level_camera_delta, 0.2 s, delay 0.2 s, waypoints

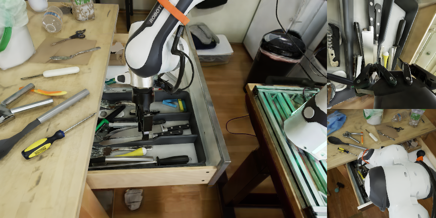R -35 557 366, 1 88 -48, 29 -46 -84, 57. Camera 666, 5 76 65, 100 -6 0

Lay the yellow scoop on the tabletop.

R500506501503504499501
